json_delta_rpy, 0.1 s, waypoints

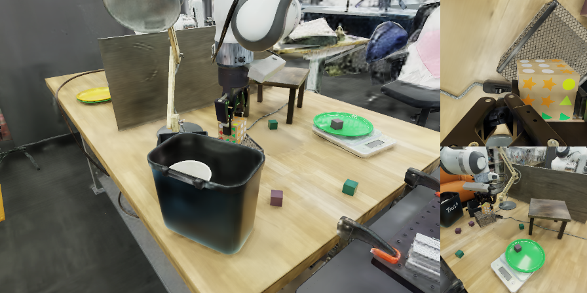R 551 127 99, 0 0 -100, -39 92 0, 56. Camera 24 560 428, 70 -52 -50, -60 -80 -2

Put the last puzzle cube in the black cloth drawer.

{"arm": {"position": {"x": -48.0, "y": 49.5, "z": 34.8}, "rotation": {"roll": 1.8, "pitch": -3.8, "yaw": -17.6}, "grip": 0.18}}
